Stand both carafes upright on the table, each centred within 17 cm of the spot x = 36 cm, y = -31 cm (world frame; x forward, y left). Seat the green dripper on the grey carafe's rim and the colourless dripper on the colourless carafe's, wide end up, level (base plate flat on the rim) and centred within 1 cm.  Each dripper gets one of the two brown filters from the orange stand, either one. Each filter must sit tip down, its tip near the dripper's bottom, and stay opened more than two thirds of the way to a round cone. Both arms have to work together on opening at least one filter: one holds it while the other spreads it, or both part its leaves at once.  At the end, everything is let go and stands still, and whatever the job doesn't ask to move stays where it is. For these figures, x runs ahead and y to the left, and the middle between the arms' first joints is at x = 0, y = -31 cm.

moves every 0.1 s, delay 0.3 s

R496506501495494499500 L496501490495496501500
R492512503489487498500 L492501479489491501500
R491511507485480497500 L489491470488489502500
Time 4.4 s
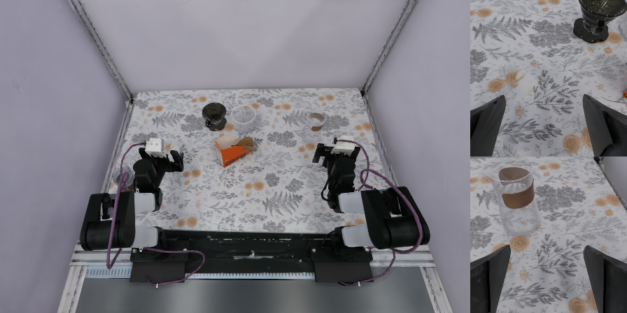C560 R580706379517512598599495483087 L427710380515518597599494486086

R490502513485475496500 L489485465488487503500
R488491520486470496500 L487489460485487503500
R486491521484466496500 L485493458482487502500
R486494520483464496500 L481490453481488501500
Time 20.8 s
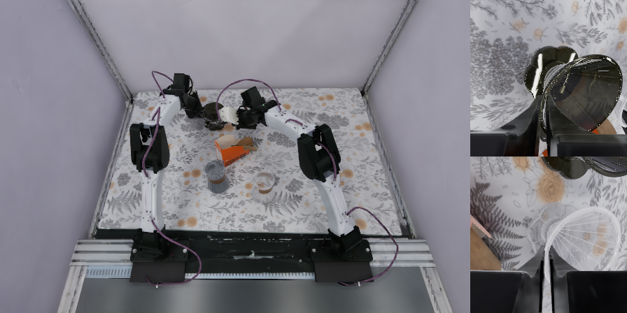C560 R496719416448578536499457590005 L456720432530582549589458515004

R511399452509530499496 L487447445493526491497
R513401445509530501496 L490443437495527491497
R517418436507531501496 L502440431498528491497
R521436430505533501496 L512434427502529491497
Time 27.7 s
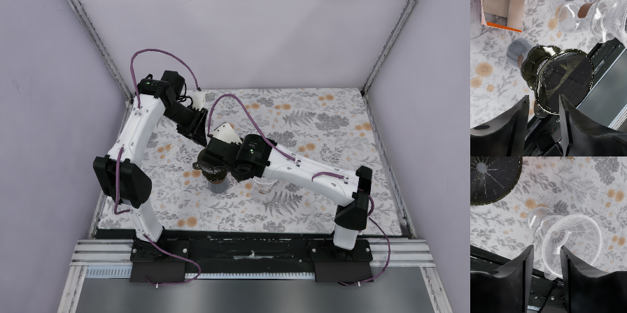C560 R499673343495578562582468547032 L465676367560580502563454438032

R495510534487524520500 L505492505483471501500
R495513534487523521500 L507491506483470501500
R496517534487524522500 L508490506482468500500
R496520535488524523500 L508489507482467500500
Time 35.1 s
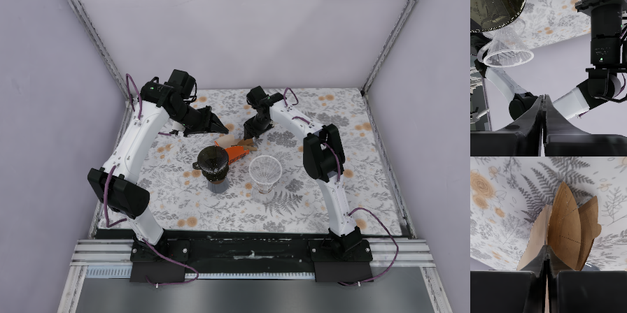C560 R502717399479595521556529422000 L484661365556582508518478596000

R530448500504495502500
R518450502509490503500
R509452503514486505500
R503453502517483505500
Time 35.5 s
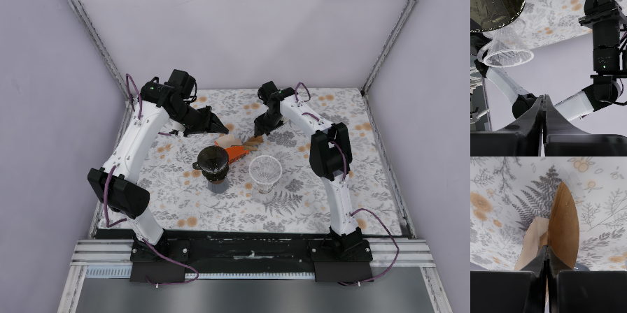C560 R512714400482597518554525420000 L484661365556582508518478596000

R499455502518481505500
R499456504520479504500
R498457504520478504500
R498457503521477502500
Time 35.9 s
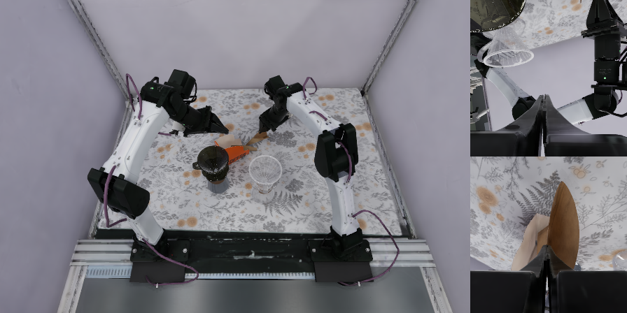C560 R516708401480595523561531427000 L484661365556582508518478596000

R497454503522476502500
R497452503524475501500
R496450501525474500500
R496449499526473499500
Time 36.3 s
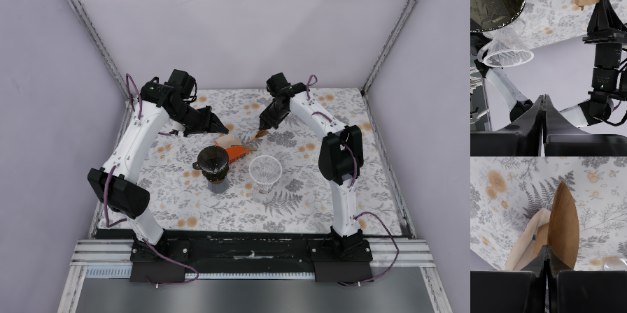C560 R515703401475592531572539443000 L484661365556582508518478596000

R496448498526472498500
R494448495526470496500
R492448493526469495500
R491450488527468494500
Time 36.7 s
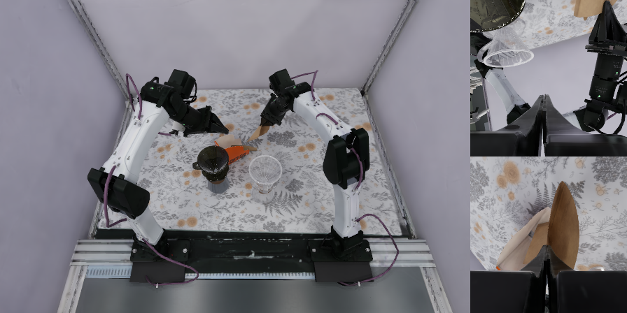C560 R516697402470587540582544465000 L484661365556582508518478596000

R492450485527467493500
R493450482527466492500
R492449482527466491500
R492452479526466490500
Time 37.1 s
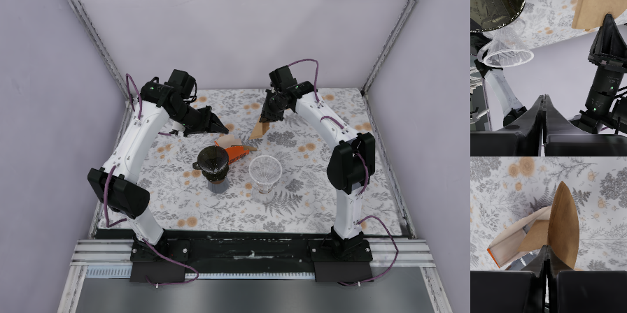C560 R514689400465581547591542495000 L484661365556582508518478596000

R492456476525466489500
R491459473524465489500
R492462471524465489500
R491464469522465488500
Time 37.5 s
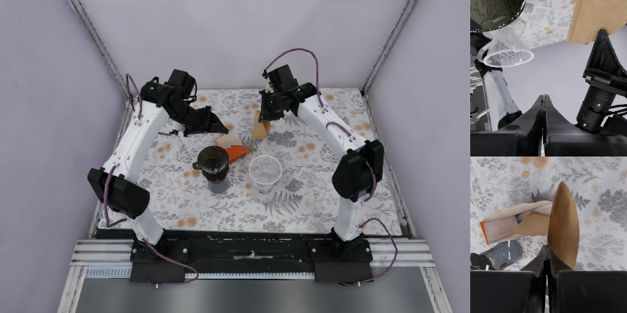C560 R513682396460577550592532523000 L484661365556582508518478596000

R491467467521465488500
R489468467520465488500
R490471465519465487500
R489473464517465487500
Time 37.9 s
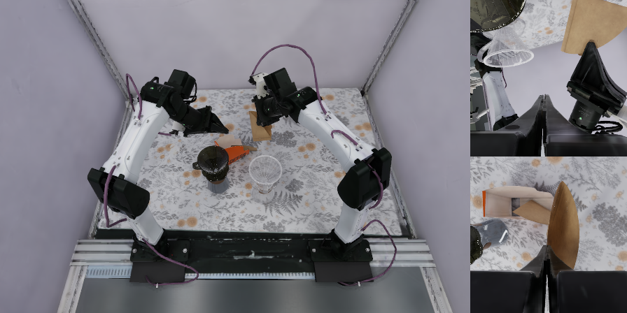C560 R509676387454574549581512557000 L484661365556582508518478596000

R489475464516465487500
R489476466514467488500
R490473469514469490500
R489469472513471492500
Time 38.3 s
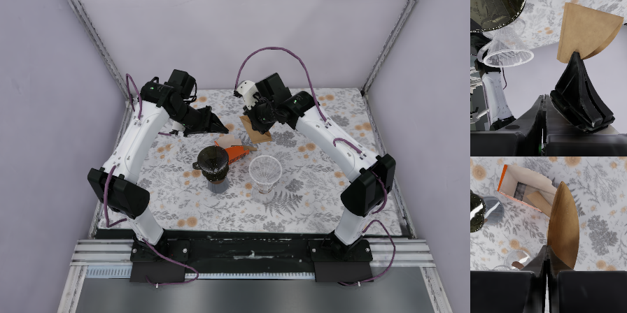C560 R505673378450575544560493580000 L484661365556582508518478596000

R489469475513473494500
R490470476511475495500
R490475478509476495500
R491477480508478495500
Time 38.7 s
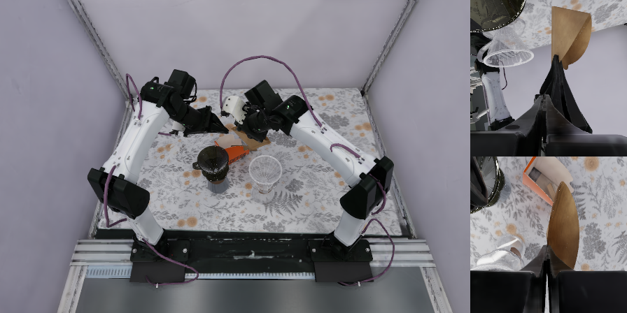C560 R501673370450578536538482591000 L484661365556582508518478596000

R490480483507480496500
R490486486505483497500
R490489490504486498500
R493490494503490499500
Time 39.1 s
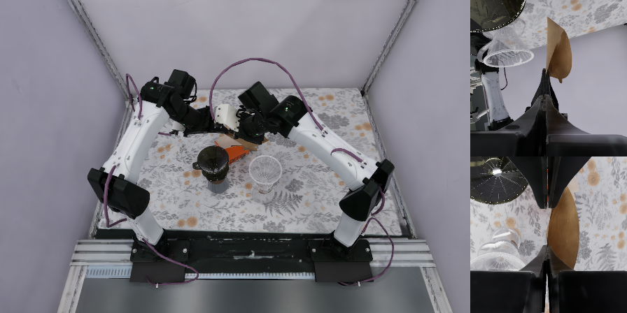C560 R497667364448579531515472595000 L484661365556582508518478596000

R495488496502493501500
R497488497502495502500
R498488498502496503500
R498488498502496503500
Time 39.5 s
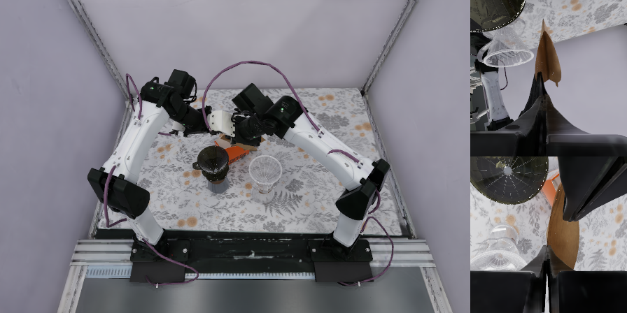C560 R495667361448581528504470595000 L484661365556582508518478596000

R497488498502496503500
R497488498502496503500
R497490498501497503500
R499495497
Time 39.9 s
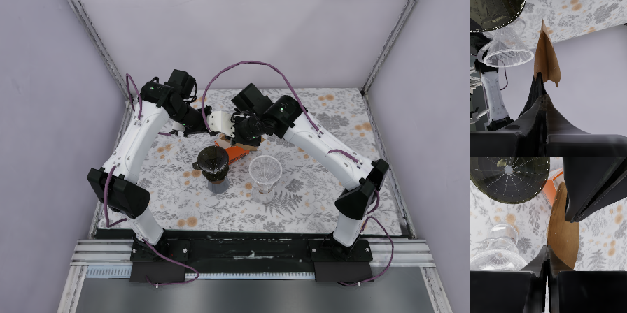C560 R495667361449581527503470595000 L484661365556582508518478596000

R500498498
R501499499
hold
hold
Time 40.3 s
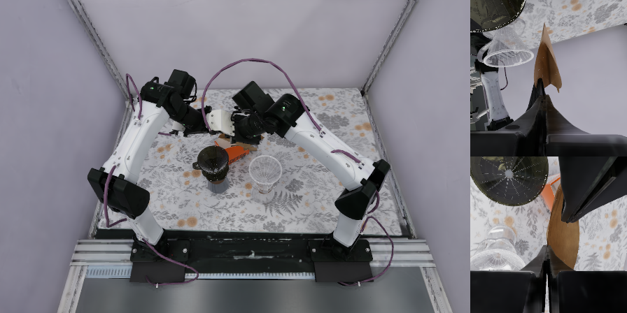C560 R494664361446580527501468595000 L484661365556582508518478596000

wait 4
L506508504501499500500
L512515507502499499500
L516524507
L517530504500499500500
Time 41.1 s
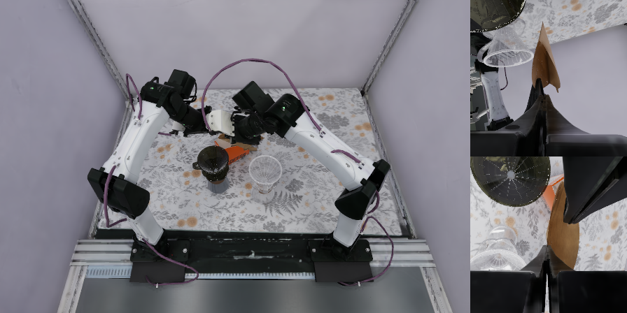C560 R494664360446580526500469595000 L484661365556582508518478596000

L514522508500499501500
L510514514
L508508523
L508507530500498502500
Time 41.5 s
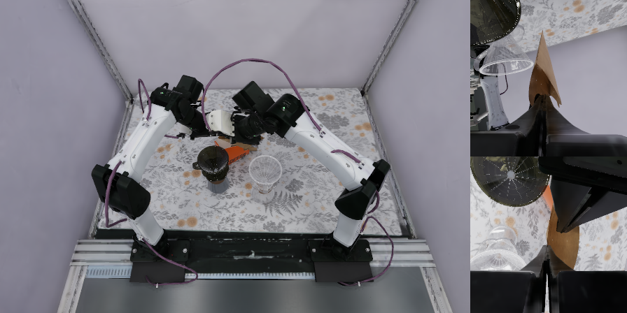C560 R494664360446580526500469595000 L488668366557582507519479596000

L511505533
L511506531500497502500
L509508522499497502500
L507509515498498503500
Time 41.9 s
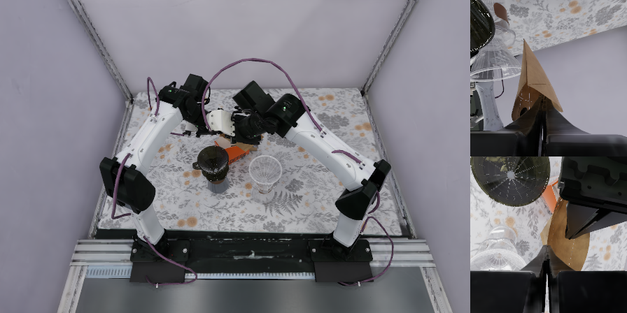C560 R494664360445580526500469595000 L491670370557582507520478596000

L500503505497498503500
L495498499497499503500
L486490492497499503500
L480483490497499503500
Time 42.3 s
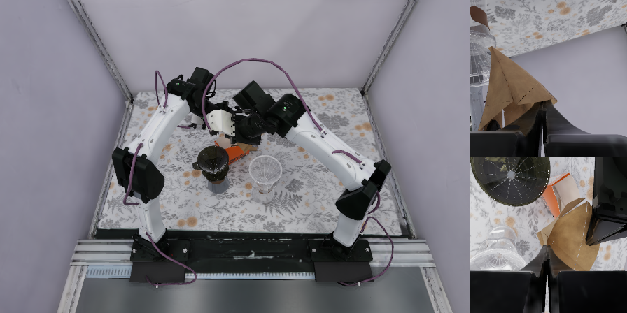C560 R494664360445580526500469595000 L496671379558581508519477595000

L477478490498499502500
L475474490
L469477490500499500500
R500500501501501500500 L465479487501500498500
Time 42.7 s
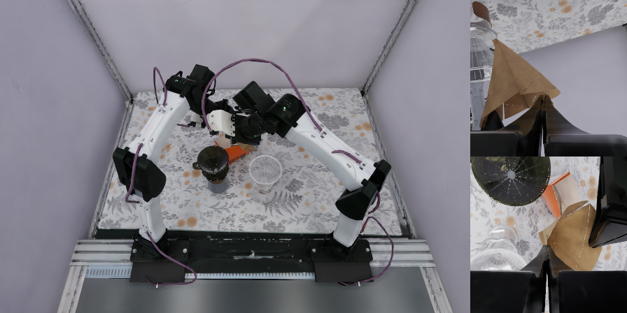C560 R494664360446580526500469595000 L495668378557582507520478596000

R505493496502504500500 L456488484
R510487491504508501500 L450492480502501497500
R517474483507511503500 L450505477501501499500
R521464474509513504500 L455516477
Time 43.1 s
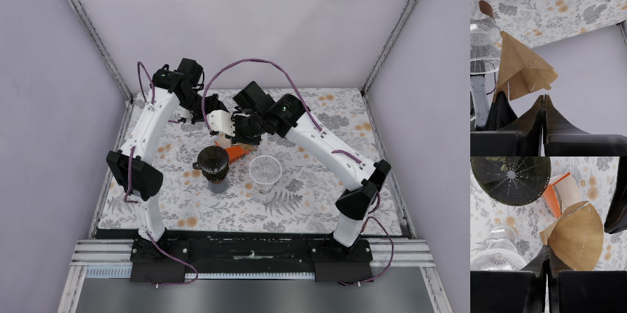C560 R494664360446580526500469595000 L488663378557582509518477596000

R522462469509514505500 L465521479500503501500
R523467468508514504500 L473522483500503501500
R524488467505513501500 L480515488501503501500
R523505467503513498500 L483511489501502501500
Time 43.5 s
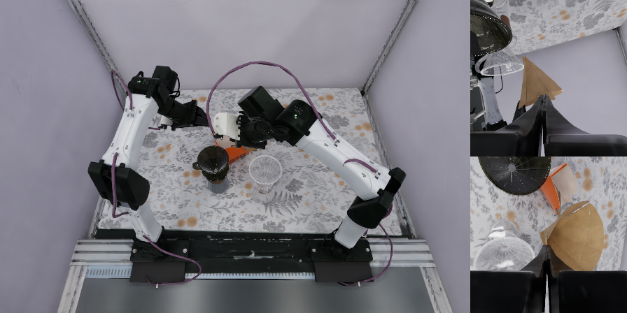C560 R499657354446577535507463592000 L472665373557582509516478596000

R520517470500510496500 L489504492
R515517474500509497500 L493501493
R510514483500507498500 L496498494
R507512487500505498500 L496498495
